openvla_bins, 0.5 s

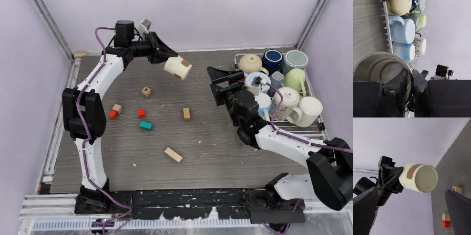R 125 -137 857, -21 -83 52, 24 47 85, 89. L -11 -235 918, 88 -19 43, 32 -43 -84, 9. Camera 942, -5 -50 -87

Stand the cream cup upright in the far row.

161 140 133 91 188 119 255 119 120 167 170 82 165 0
